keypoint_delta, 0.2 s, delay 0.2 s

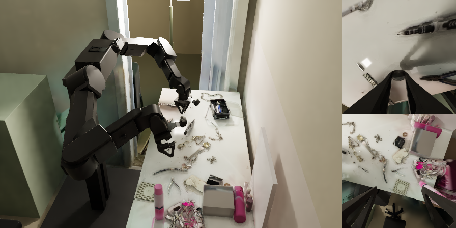R -8 825 976, 33 94 6, 16 0 -99, 99. L 70 1029 1537, 1 100 1, -55 1 -84, 29. Camera 1062, 0 56 83, 100 0 0

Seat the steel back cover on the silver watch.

R500500500501500495499500504 L465492561509499497489500498
